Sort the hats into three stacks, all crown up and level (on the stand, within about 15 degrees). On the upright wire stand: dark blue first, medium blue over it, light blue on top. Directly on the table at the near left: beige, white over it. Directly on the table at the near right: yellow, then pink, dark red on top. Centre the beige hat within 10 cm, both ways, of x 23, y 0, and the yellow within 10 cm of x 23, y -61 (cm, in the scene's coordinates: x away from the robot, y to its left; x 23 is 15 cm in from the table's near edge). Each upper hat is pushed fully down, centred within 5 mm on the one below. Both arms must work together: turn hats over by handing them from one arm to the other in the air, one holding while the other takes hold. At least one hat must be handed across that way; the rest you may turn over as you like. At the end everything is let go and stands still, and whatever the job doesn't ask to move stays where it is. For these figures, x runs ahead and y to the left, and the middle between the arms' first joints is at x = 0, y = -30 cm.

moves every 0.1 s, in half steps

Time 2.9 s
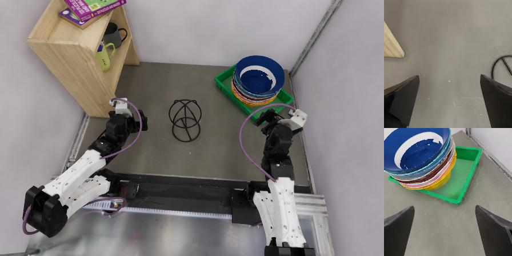C563 R582678355536519591587527459086 L439706365510531595598482496086

R497498512497506512500
R494496523496512526500
R489490543491526549489
R486468555493536567489
R484454563496548579485
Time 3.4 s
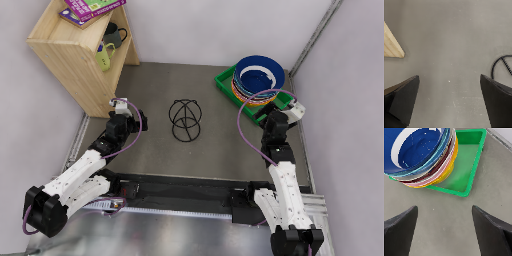C563 R580680362538536585577539449075 L439706365510531595598482496086

R486458561496554584492
R484470555492556587487
R483474549490556589492
R481474549490554589487
R477478548488552591492
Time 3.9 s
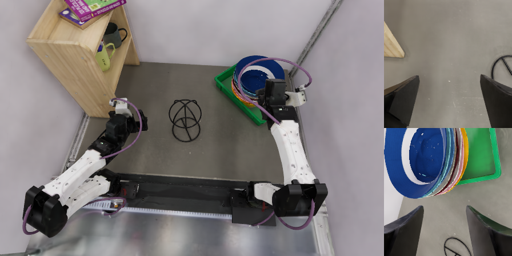C563 R576676377537561570532562428057 L439706365510531595598482496086

R475482546486552591487
R471482546484550591492
R477506548487540577491
R485532547488532563500
R497556540491520541500
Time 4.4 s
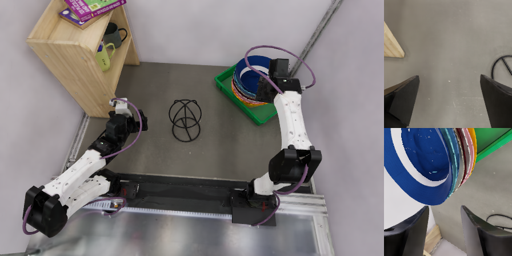C563 R574680389521581555485558420044 L439706365510531595598482496086

R503558544498512524500
R507542544505506512500
R511534541508504505500
R510520531506504504500
R508506522506504502500
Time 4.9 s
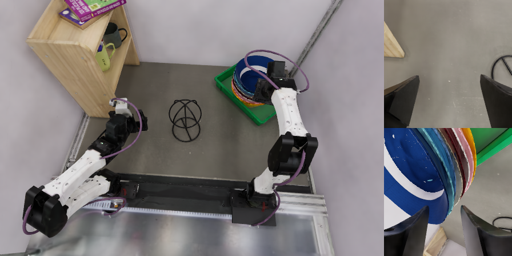C563 R575689394517583553478555420044 L439706365510531595598482496086

R505496512506502502500
R504494506
R504494504
R504494502
R504494502
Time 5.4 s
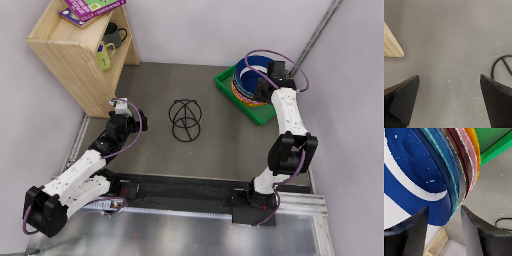C563 R575689396517582554478557421044 L439706365510531595598482496086

R502494502
R502496500
R500496500
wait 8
R496492498
R492488497
R492488497
R494488496
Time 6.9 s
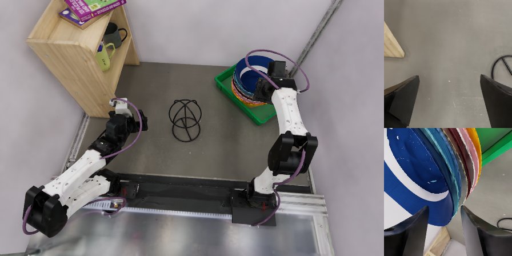C563 R576689396517582554476557421044 L439706365510531595598482496086

R498488496500500500464
R498488496500500500464
R498488496500500500475
R498486500
R500484502
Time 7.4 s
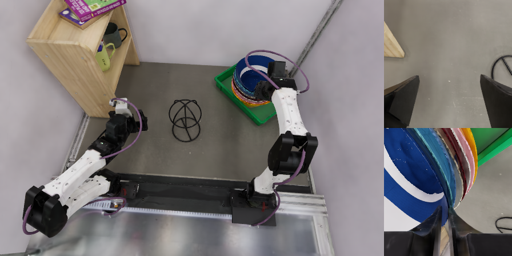C563 R576689395517583553476555420008 L439706365510531595598482496086

R500484504
R500488504
R501504510
R503518518
R505522520
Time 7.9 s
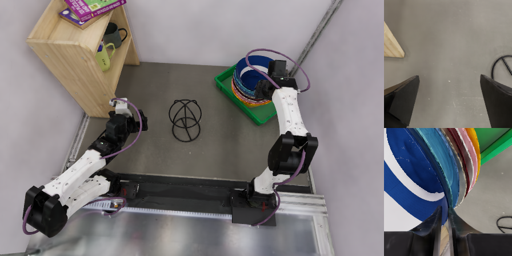C563 R576688395517583554476556421008 L439706365510531595598482496086

R505526520
R505526518
R505528518
R505528516498500498493
R505530514498500498493
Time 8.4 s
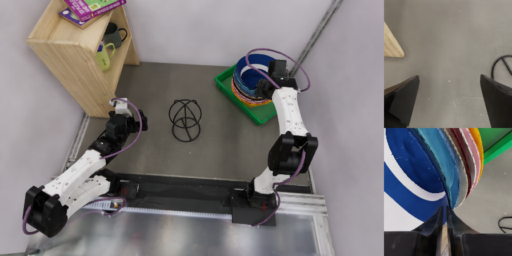C563 R576688396517582555476557422003 L439706365510531595598482496086

R505530514
R505530514
R505530514
R505528512
R502504506
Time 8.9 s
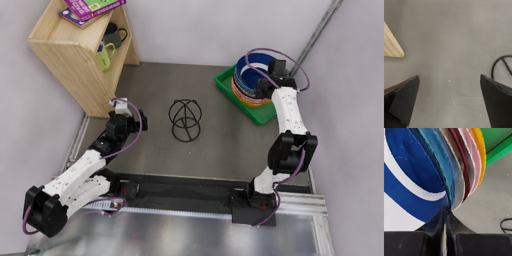C563 R576688398518581556476558422000 L439706365510531595598482496086

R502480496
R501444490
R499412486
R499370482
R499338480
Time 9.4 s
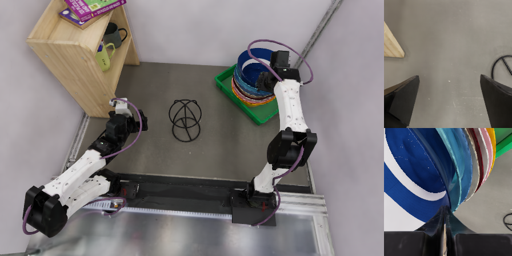C563 R576677400518581556476558422000 L439706365510531595598482496086

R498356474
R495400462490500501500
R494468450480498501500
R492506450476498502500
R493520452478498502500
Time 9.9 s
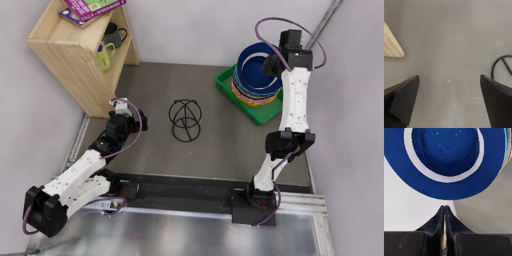C563 R577660401518579559476561425000 L439706365510531595598482496086

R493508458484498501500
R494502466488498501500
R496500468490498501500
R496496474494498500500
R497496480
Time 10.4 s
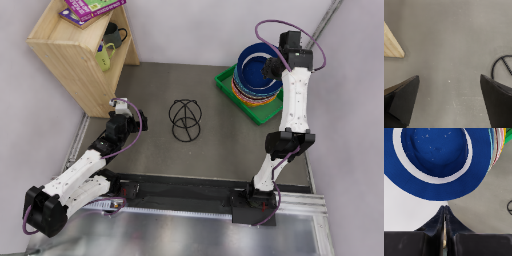C563 R576661398518582554476557421000 L439706365510531595598482496086

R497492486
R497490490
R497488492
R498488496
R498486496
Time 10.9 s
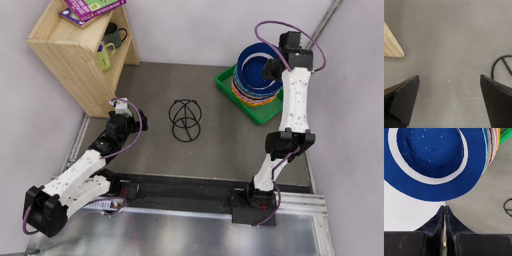C563 R576662397517583553476555420000 L439706365510531595598482496086

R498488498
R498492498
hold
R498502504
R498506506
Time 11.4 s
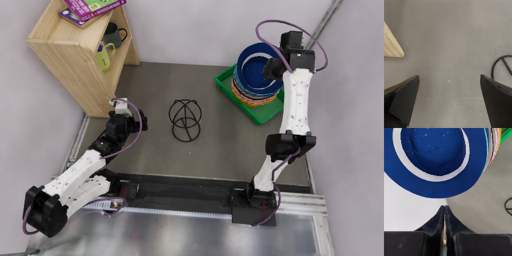C563 R576660396518582554476557421000 L439706365510531595598482496086

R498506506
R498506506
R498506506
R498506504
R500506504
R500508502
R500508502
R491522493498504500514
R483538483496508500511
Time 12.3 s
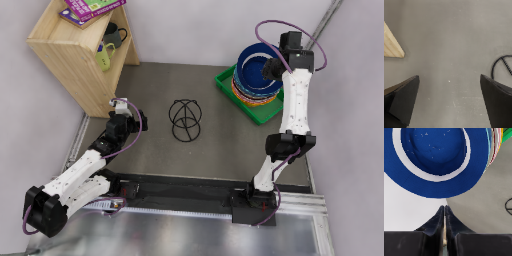C563 R575662396517583553477556420006 L439706365510531595598482496086

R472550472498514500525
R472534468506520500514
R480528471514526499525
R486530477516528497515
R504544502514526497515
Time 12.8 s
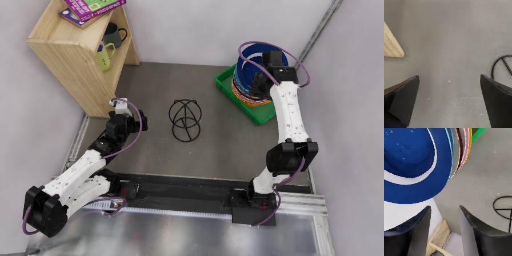C563 R566676388518585549473553419039 L439706365510531595598482496086

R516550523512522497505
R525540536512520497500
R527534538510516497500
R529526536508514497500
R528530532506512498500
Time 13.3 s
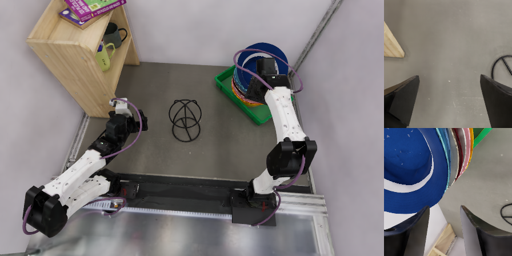C563 R566682393520582553470557423043 L439706365510531595598482496086

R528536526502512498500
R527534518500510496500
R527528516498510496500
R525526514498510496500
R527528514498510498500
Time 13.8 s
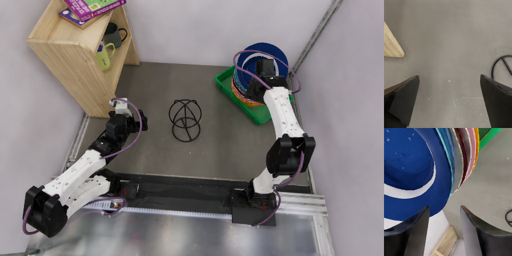C563 R567686396521582554469558424043 L439706365510531595598482496086

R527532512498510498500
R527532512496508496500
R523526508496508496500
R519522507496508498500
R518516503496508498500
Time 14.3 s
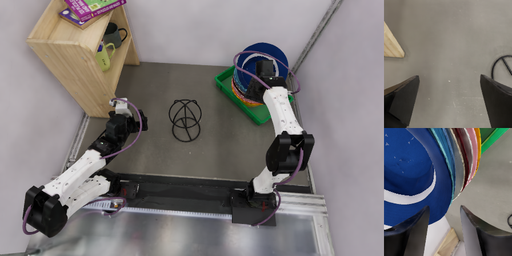C563 R568688397521582554469558425043 L439706365510531595598482496086

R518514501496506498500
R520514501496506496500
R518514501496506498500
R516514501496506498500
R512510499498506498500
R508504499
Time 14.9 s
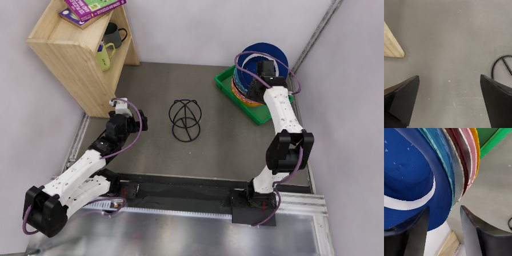C563 R570690397523582552468557424043 L439706365510531595598482496086

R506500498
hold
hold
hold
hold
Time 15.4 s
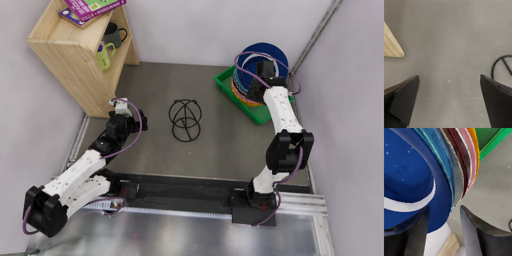C563 R571690397524582552467557425043 L439706365510531595598482496086

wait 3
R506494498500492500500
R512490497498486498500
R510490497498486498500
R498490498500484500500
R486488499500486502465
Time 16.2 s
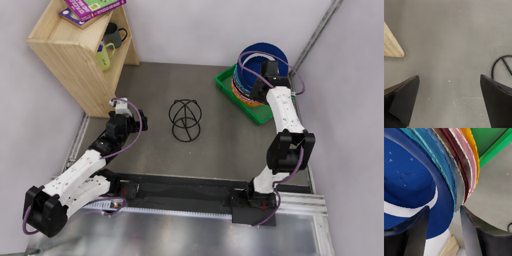C563 R574691397524583551468556424038 L439706365510531595598482496086

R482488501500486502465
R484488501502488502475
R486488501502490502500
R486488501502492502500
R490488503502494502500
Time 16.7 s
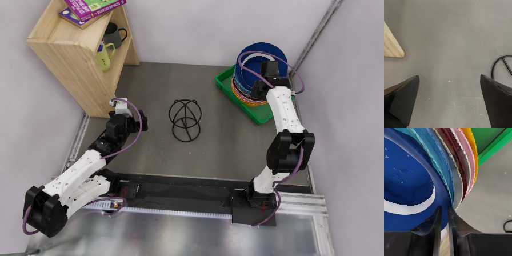C563 R573691397522583551471556422008 L439706365510531595598482496086

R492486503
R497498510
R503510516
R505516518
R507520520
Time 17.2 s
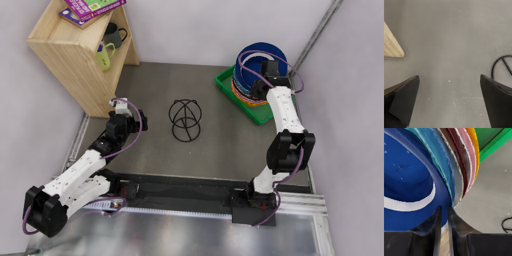C563 R572690397520583552472556422007 L439706365510531595598482496086

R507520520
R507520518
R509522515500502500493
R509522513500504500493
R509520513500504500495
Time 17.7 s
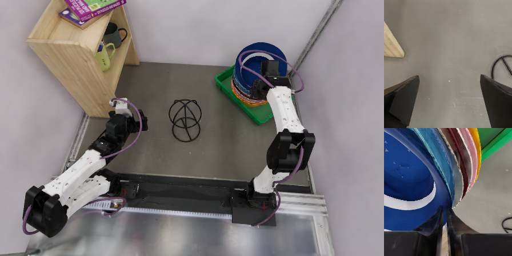C563 R572690398519583553473556422004 L439706365510531595598482496086

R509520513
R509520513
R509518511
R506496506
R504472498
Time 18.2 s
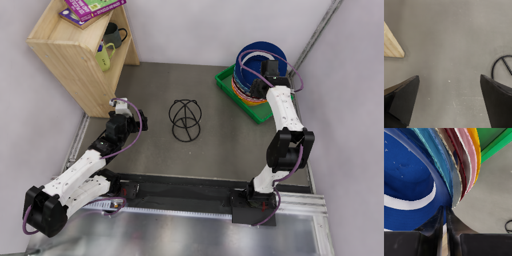C563 R572691400520582554473557423003 L439706365510531595598482496086

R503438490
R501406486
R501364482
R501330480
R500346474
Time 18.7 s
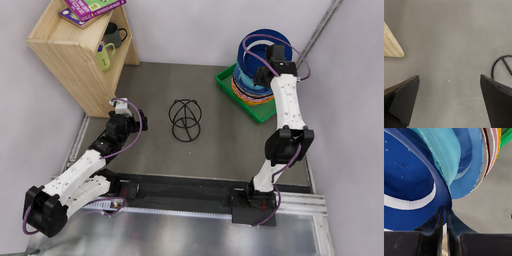C563 R573673403520581555472559424003 L439706365510531595598482496086

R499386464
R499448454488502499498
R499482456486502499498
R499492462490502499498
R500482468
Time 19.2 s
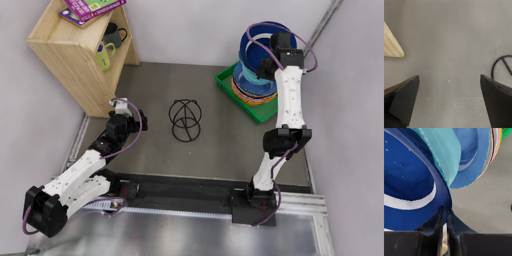C563 R573666401519583552472555421003 L439706365510531595598482496086

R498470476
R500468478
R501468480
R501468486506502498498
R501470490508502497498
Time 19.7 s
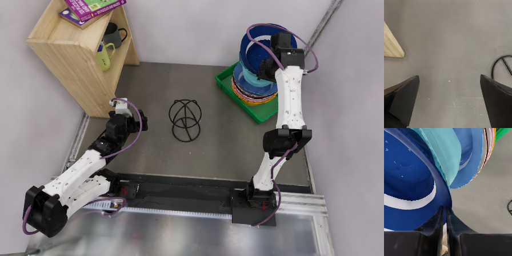C563 R573665399520584550472554420003 L439706365510531595598482496086

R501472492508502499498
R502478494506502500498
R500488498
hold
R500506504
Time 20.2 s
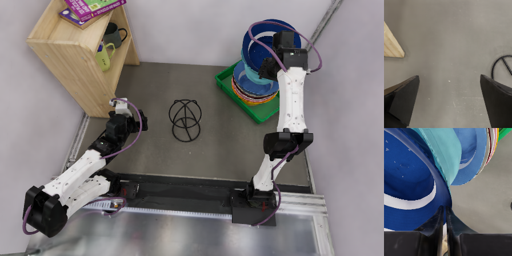C563 R574661398521582553471557423003 L439706365510531595598482496086

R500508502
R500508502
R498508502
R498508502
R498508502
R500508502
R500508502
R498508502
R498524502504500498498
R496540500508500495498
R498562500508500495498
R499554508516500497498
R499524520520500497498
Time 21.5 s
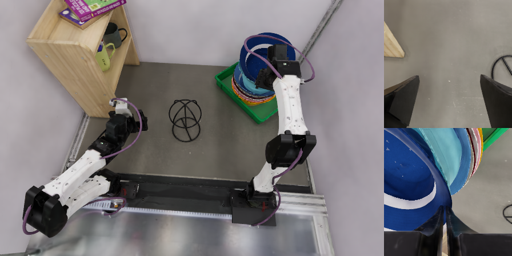C563 R573675395522584550472555421003 L439706365510531595598482496086

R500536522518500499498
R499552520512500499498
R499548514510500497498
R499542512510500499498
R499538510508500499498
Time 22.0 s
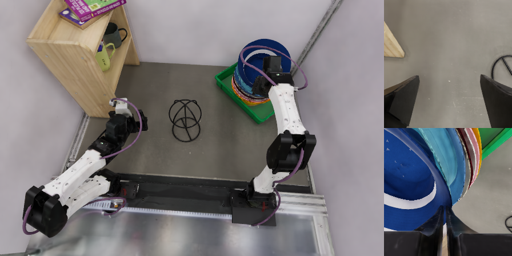C563 R573686397522582553472558423003 L439706365510531595598482496086

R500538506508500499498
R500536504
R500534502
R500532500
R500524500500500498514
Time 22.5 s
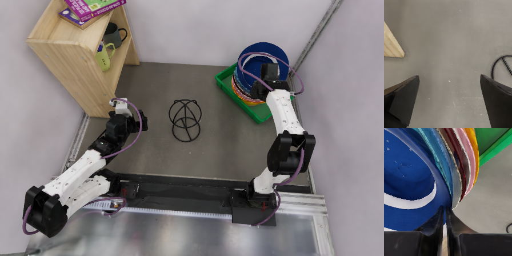C563 R573691398522580556472561426003 L439706365510531595598482496086

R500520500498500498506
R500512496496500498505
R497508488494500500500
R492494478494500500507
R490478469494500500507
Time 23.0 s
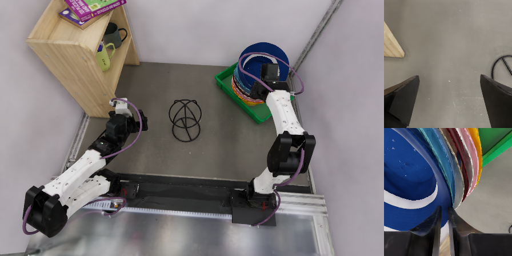C563 R573690398523579558472562427011 L439706365510531595598482496086

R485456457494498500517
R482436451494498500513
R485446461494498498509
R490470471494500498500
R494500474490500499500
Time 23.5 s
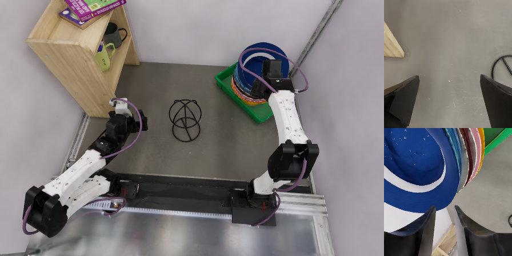C563 R571681394522577559472564428025 L439706365510531595598482496086

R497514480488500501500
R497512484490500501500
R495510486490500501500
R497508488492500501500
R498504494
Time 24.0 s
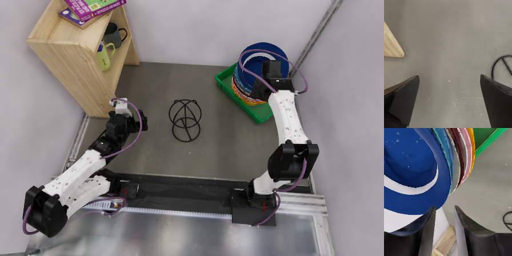C563 R571682392522580556472560425025 L439706365510531595598482496086

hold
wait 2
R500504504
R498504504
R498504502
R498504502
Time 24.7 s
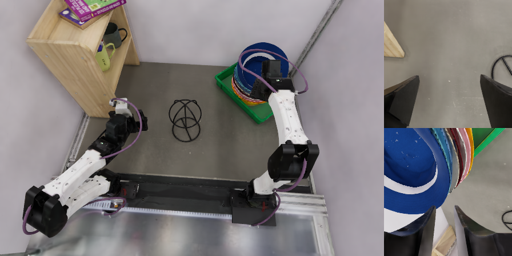C563 R571682392522580556472560425025 L439706365510531595598482496086

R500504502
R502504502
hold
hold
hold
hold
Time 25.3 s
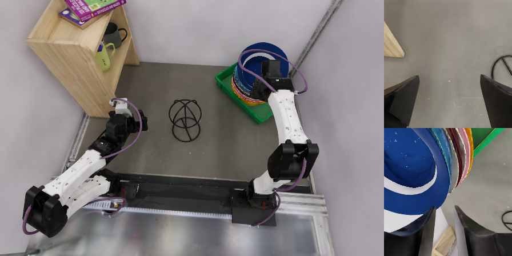C563 R571682392522580555472559425025 L439706365510531595598482496086

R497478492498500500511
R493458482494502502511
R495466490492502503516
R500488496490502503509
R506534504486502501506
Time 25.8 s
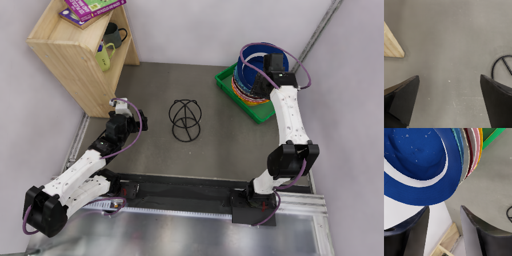C563 R570676393522580556471560425043 L439706365510531595598482496086

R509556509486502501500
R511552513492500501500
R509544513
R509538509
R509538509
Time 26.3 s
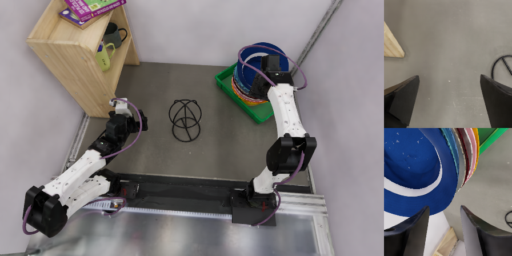C563 R571682396522582553471558424044 L439706365510531595598482496086

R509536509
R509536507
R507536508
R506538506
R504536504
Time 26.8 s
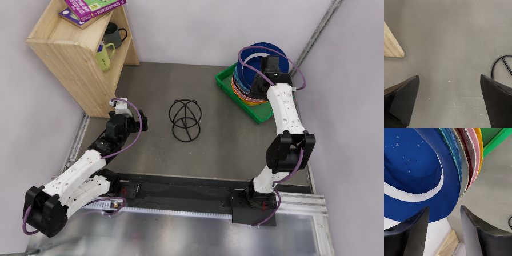C563 R572685398523581553470558424044 L439706365510531595598482496086

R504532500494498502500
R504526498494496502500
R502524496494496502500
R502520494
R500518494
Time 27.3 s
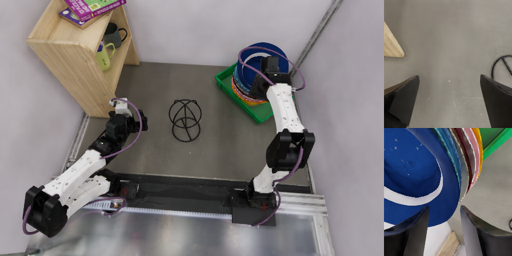C563 R573686399523582553470558424044 L439706365510531595598482496086

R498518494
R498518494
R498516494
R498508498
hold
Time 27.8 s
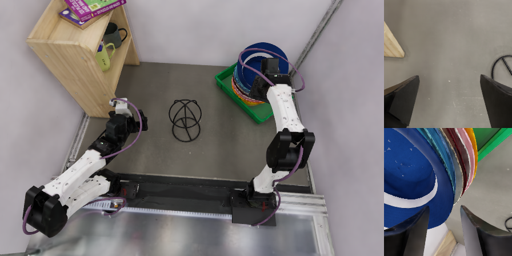C563 R573689398521583551471556422044 L439706365510531595598482496086

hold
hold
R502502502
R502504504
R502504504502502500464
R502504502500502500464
